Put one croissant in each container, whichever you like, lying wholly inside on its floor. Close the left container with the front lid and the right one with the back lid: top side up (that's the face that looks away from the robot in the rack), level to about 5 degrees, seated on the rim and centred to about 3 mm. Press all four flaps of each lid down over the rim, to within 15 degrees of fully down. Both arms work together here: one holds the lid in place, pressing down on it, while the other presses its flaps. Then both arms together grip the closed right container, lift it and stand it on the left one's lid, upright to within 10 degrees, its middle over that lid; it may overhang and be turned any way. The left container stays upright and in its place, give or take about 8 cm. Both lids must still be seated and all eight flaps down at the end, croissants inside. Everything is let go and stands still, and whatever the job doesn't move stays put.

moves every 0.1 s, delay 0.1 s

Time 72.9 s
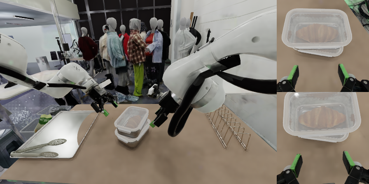C525 R512592368444580524539500592081e590488259 L461592390565571472461500408081e384498304

done
